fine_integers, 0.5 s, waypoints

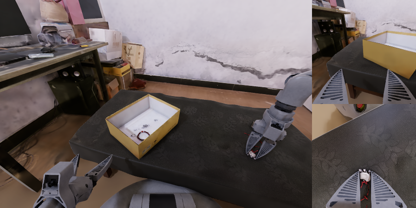R 384 -426 17, -12 10 -99, 67 74 0, 29. L 323 265 74, 91 1 -41, 0 -100 -2, 119. Base. Camera 42 24 538, 81 0 -58, 0 -100 0
38387,-42551,1666,-10775,-27900,-820,2892,32317,26534,7446,-26205,211,-17014,11913,0,0,0

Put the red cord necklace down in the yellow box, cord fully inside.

38415,-42576,2843,-10891,-27847,-773,2322,32315,26534,7428,-26204,214,-17012,11917,0,0,0
